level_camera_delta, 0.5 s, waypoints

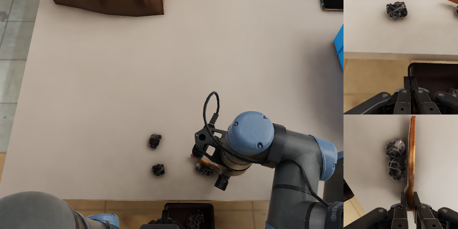R 138 833 199, -1 100 0, 46 0 89, 9. L -21 875 92, 5 71 71, 100 -7 0, 3. Camera 854, 0 92 40, 100 0 0

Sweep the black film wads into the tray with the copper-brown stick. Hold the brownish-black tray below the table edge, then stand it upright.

R475500420500444499491 L500500500500501500497
